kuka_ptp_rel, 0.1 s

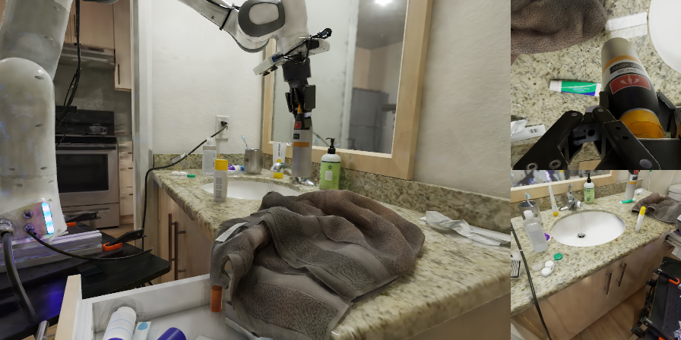R joints -15 13 -30 -105 8 127 -11, 454 481 223, 13 13 -98, -78 63 -2, 48. Camera 813 -241 205, -57 81 -14, 81 58 4

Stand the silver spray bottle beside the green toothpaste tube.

PTP_REL {A1 -0.77, A2 2.60, A3 0.68, A4 3.49, A5 0.88, A6 -1.00, A7 -0.15}
GRIP(8.1)
